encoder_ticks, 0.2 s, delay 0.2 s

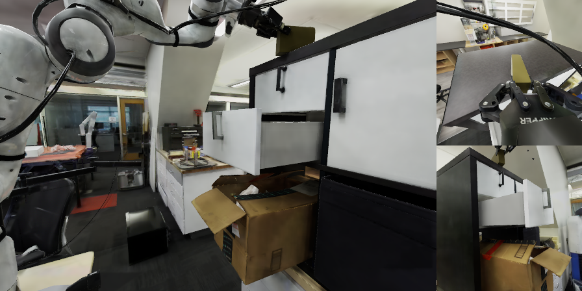R joints 5 21 7 -47 -43 122 -139, 784 24 836, 82 -40 -41, -44 -90 0, 39. Camera 256 -471 533, 47 87 -14, 88 -47 0
2109,2290,2132,1509,1564,3433,470,39

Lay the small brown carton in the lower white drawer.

2165,2159,2127,1377,1514,3348,554,38
